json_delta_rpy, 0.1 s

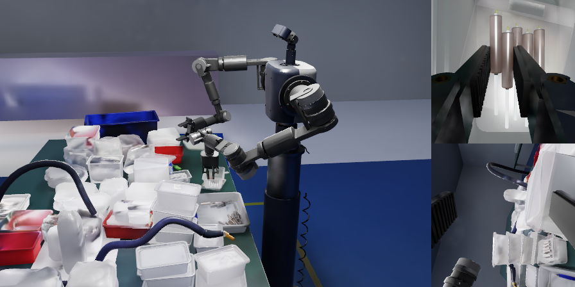R 504 -247 286, 68 74 1, 14 -12 -98, 74. L 340 -186 49, -7 -43 -90, -99 17 0, 19. Camera 523 1775 962, -10 -93 -34, -99 11 0

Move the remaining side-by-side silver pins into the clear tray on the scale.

{"right": {"grip": 1.00}, "left": {"grip": 0.42}}
